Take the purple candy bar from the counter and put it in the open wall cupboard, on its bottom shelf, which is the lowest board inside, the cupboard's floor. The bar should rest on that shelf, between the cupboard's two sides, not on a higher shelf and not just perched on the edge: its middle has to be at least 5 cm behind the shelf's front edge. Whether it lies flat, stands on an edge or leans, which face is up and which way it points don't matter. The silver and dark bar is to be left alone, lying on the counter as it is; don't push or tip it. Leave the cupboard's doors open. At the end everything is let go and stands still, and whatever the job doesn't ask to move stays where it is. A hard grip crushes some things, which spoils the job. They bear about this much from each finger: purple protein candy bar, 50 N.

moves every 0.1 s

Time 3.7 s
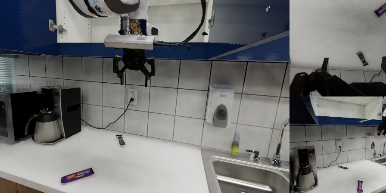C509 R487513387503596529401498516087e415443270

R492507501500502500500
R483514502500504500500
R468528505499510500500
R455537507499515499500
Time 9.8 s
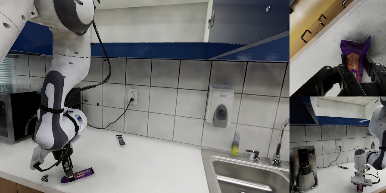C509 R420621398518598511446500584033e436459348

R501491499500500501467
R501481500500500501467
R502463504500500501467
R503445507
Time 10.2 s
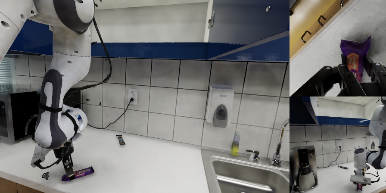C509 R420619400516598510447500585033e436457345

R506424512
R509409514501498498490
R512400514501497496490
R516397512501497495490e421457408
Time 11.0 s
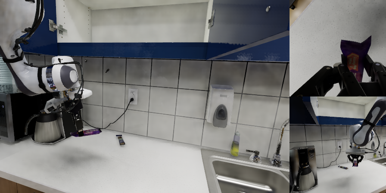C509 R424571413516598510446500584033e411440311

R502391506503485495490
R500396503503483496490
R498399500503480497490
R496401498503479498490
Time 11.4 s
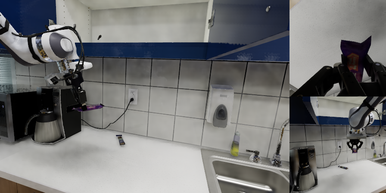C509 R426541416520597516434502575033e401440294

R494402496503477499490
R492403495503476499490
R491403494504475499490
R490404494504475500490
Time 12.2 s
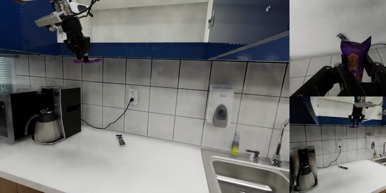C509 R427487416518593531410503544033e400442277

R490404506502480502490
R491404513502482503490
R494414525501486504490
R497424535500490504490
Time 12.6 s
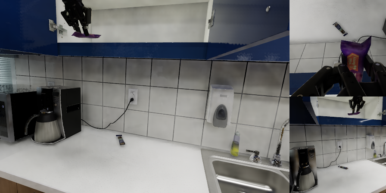C509 R428463416516592536406503534033e402441279

R499447539498492504490
R501464540498493503490
R501479530498494502490
R498487519498495501490
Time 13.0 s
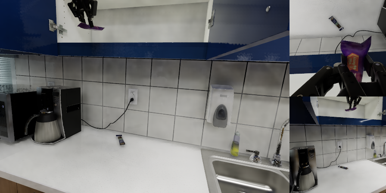C509 R429451427512593536405500532033e408439293

R495489508498495500490
R493490502499495500490
R493490499500495500490
R493491498500496500490
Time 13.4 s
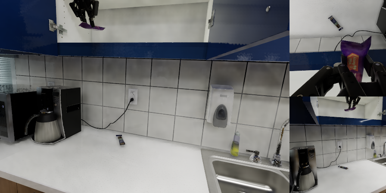C509 R429450428511593535405500530033e409438296

R494494499500496500490
R495497500
R496500501
R498501501
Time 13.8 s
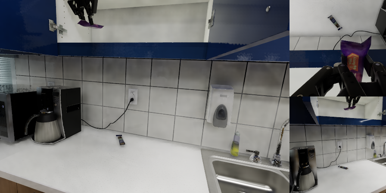C509 R428448428511593535404501528033e409438296

R498501501
hold
hold
hold
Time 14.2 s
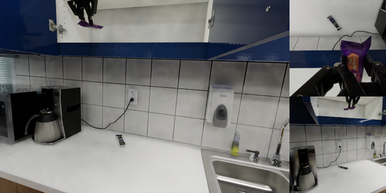C509 R428448428511593535404501527033e409438297

hold
R502500507
R505500515
R509500530
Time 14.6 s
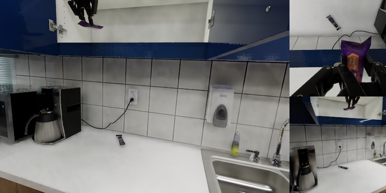C509 R428448429510593535404500527033e410438299

R513500542
R516501553
R518502559
R518504561
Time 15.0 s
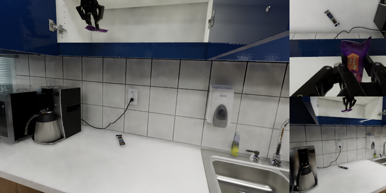C509 R432450442508593535403499526033e415439311

R518506561
R516509554500503498490
R514511548500503499490
R510513537500504499490
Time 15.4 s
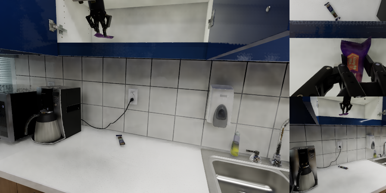C509 R436454457508593535403499524033e420443325

R507514528501504499490
R504512518501504499490
R502509512502504498490
R502503508502503498490
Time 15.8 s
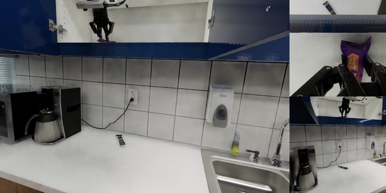C509 R437459462507594534403498525033e422445330

R501499506502503497490
R501498504502503497490
R501498504502503497490
R501498504502504497490
R502498504502504497490
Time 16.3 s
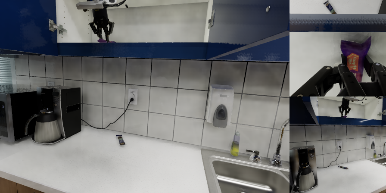C509 R438459462508594534403499525033e422445331

R501498504502503498490
R500500503
R501501501
R501502500
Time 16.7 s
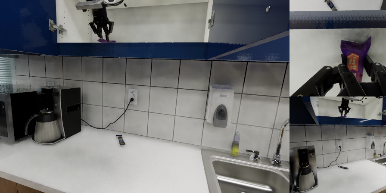C509 R437458464510593535404500527033e422445331

R501502499
R501502499
R501501498
hold
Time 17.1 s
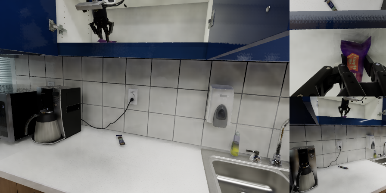C509 R438459464510593535404500528033e422445331

hold
R501499498
R501499498
R501499498500500500540
R501499498500500500540
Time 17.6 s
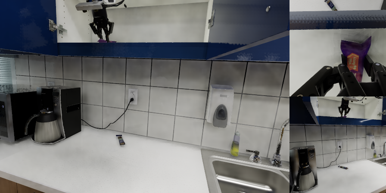C509 R438459464510593535404500528037e422445331

R501499498500500500540
R500499498500500500540
R498493494500500500537
R497488490500500500528
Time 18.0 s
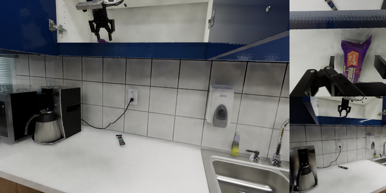C509 R438458463511593536404500528073e421445330

R494481479500500500519
R491476469499500500510
R487475454
R483476443
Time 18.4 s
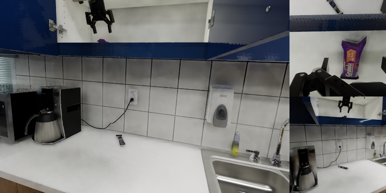C509 R436450456512592537404501528088e419443325

R481482438498499502500
R481487436498499502500
R484494445497498502500
R489499455497498502500
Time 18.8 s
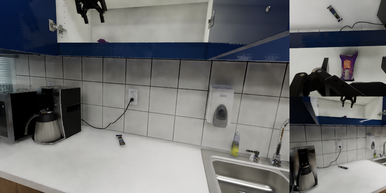C509 R431444441513592537405501530088e415439312

R494503471497498502500
R498505484498497502500
R499506492498497502500
R499505496498496502500
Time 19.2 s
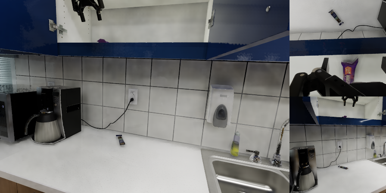C509 R430444436513592536405502531088e412439306

R499503498499496502500
R499501498499496502500
R499500498499497502500
hold
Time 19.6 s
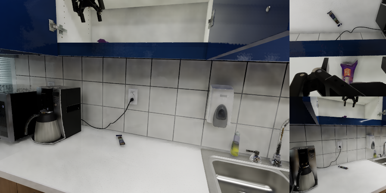C509 R430445436511593536404500528088e413439306

R499499499
R499499499
hold
hold
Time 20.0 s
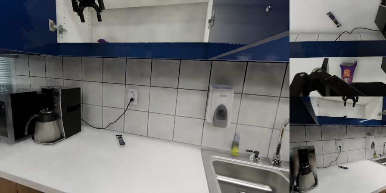C509 R430445435510593535404500527088e413439306

hold
R500498501
R500498501
hold
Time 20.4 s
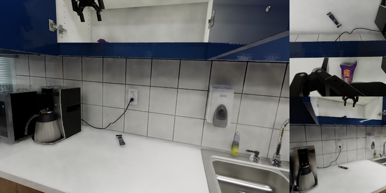C509 R430445435510593535404500527088e413439306

hold
R500500502
R500501502
R500501502
R500501502
R500501502
R500500502
hold
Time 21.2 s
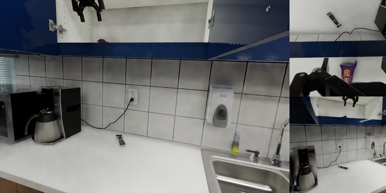C509 R430445435510593535404500527088e413439306

hold
hold
hold
hold
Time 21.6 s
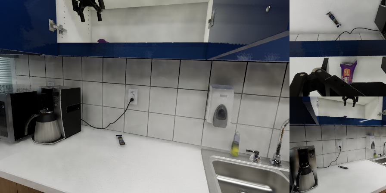C509 R430445435510593535404500527088e413439307

hold
hold
hold
hold
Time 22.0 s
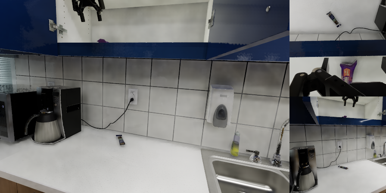C509 R430445435510593535404500527088e413439307

done
